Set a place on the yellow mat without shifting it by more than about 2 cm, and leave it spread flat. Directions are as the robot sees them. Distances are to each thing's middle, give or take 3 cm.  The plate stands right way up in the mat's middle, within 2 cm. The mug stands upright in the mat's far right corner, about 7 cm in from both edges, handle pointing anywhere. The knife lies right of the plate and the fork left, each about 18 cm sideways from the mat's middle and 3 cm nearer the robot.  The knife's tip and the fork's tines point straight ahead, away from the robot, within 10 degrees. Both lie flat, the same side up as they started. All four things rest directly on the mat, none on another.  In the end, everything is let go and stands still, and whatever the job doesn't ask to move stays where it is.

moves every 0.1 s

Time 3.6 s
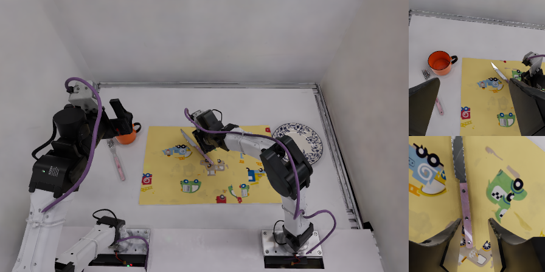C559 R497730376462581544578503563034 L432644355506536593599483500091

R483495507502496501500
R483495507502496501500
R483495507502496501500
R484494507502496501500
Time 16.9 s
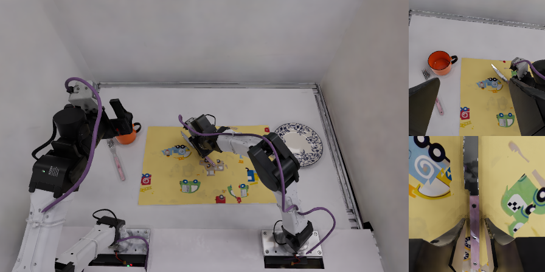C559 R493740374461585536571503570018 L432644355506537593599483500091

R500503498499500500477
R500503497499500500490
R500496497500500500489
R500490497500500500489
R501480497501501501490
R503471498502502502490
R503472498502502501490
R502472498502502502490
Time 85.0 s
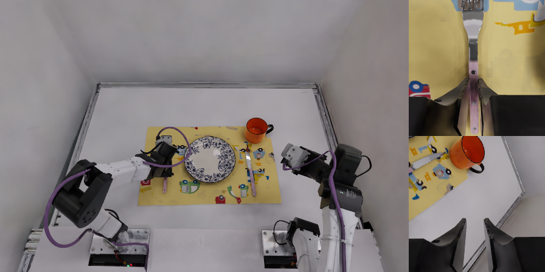C559 R573683343459551576542437565023 L456739352498588547600502502011

L500499502
hold
L500499501500500500522
L501499500500500500522
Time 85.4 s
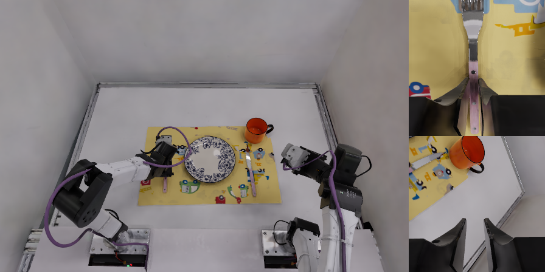C559 R573683343459551576542437565023 L456739352497588548600502502020

L500499500500500500520
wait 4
L502493502502501499500
L503487504504501497500
L504479505506501495500
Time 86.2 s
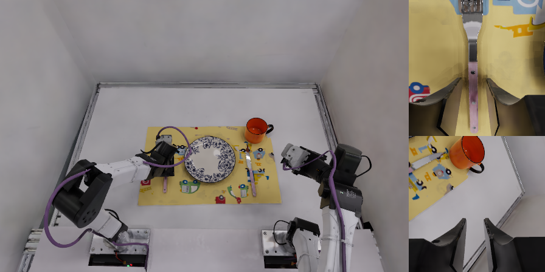C559 R573683343459551576542437565023 L456738353498587549600501502031

L506472507508501494500
L501468501507503495500
L496468494504504497500
L481470486499505500500
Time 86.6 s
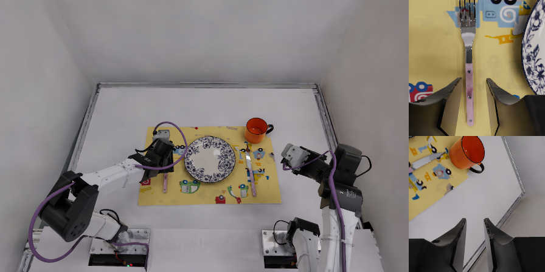C559 R573683343459551576542437565023 L457728354503582557600495501031

L468472480494506503500
L457474477491506505500
L451475475489506505500
L452476474489506505500
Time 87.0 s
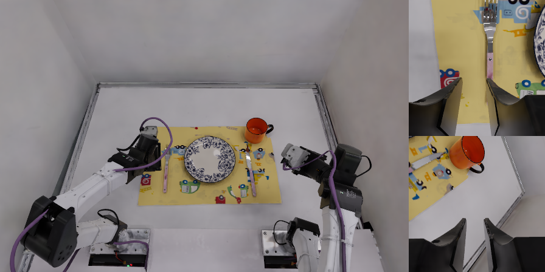C559 R573683343459551576542437565023 L446717351502583556600497501031

L453477473488507505500
L457477475489507504500
L460478477489507503500
L465480479491506502500
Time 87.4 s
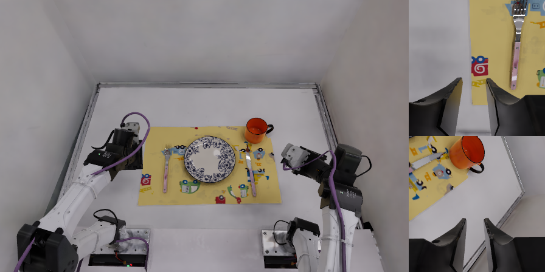C559 R573683343459551576542437565023 L431708348497586552600502502031

L469482481492506501500
L474483486494504500500
L477483491496502499500
L488489493497502499500
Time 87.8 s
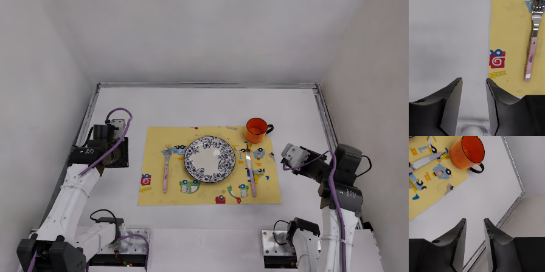C559 R573683343459551576542437565023 L421701346494587550600504505031

L496496493497503498500
L503502492497504498500
L504503493497504497500
L504502494498504497500
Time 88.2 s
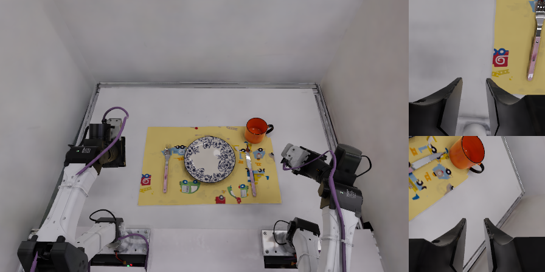C559 R573683343459551576542437565023 L420700345494587549600504505031

L503502495498504497500
L504502496498503498500
L502501497
L501501498
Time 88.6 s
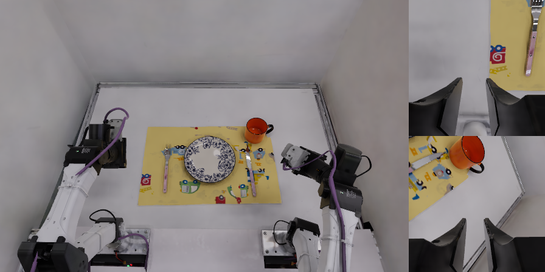C559 R573683343459551576542437565023 L422701344498588548600502501031

hold
hold
hold
hold
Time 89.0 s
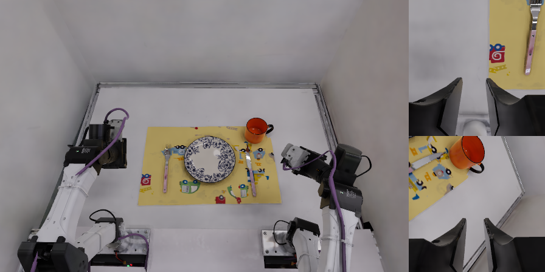C559 R573683343459551576542437565023 L422701344498588547600502501031

hold
hold
hold
hold
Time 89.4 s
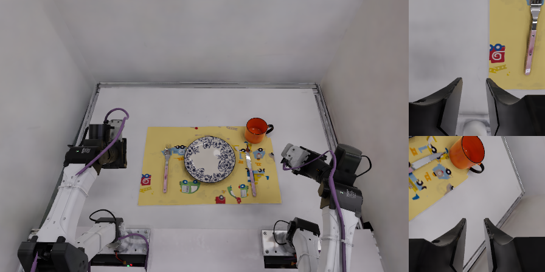C559 R573683343459551576542437565023 L422701344498588547600502501031

hold
hold
hold
hold
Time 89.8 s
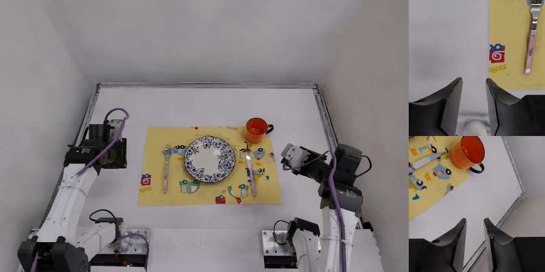C559 R573683343459551576542437565023 L422701344498588547600502501031

hold
hold
hold
hold
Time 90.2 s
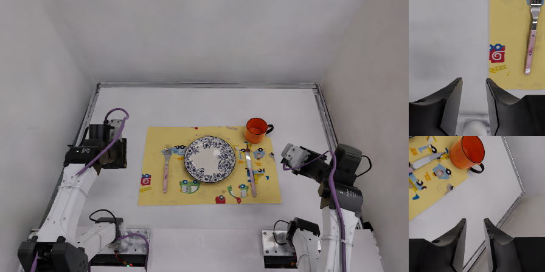C559 R573683343459551576542437565023 L422701344498588547600502501031

done
